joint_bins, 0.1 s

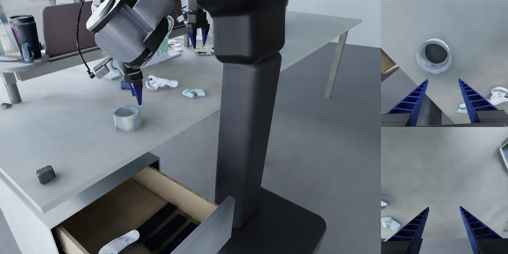R joints -57 -62 55 -95 -76 84 -49, 366 -270 371, 0 -1 -100, 5 -100 1, 71. L joints 1 55 -12 -133 54 96 -15, 197 270 341, -1 -5 -100, 90 -43 1, 72. Camera -506 823 754, 55 -66 -51, -76 -65 0

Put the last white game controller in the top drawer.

128 128 128 128 128 128 128 176 115 131 116 133 133 125 121 180
